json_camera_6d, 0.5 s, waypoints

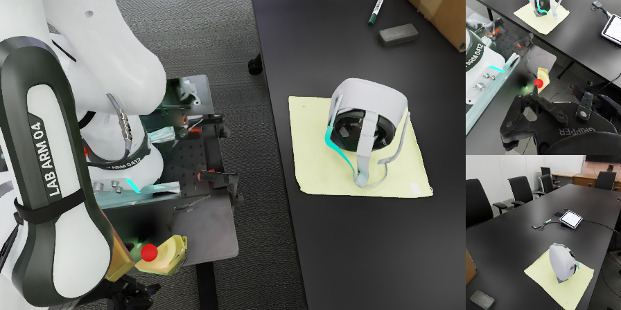R -155 198 666, 45 16 88, 64 64 -44, 82. Camera 955, 1 -46 -89
{"arm": {"position": [-0.155, 0.198, 0.666], "rotation": [0.631, -0.754, -0.184, 0.635, 0.638, -0.436], "gripper": 0.082}}

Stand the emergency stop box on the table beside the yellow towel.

{"arm": {"position": [-0.159, 0.179, 0.689], "rotation": [0.635, -0.725, -0.267, 0.634, 0.687, -0.356], "gripper": 0.082}}
